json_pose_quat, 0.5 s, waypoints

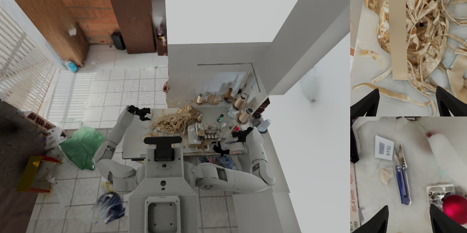R 374 -649 77, 1 31 -95, 100 -4 0, 49. L 608 165 168, 3 -66 -75, -100 1 -5, 67. Camera -99 -43 1526, 45 -2 -89, -5 -100 0
{"right": {"position": [0.374, -0.649, 0.077], "rotation": [0.109, -0.714, -0.683, -0.111], "gripper": 0.049}, "left": {"position": [0.608, 0.165, 0.168], "rotation": [0.234, 0.652, -0.670, 0.267], "gripper": 0.067}}

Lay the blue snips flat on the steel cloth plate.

{"right": {"position": [0.362, -0.640, 0.019], "rotation": [0.114, -0.680, -0.717, -0.106], "gripper": 0.036}, "left": {"gripper": 0.068}}
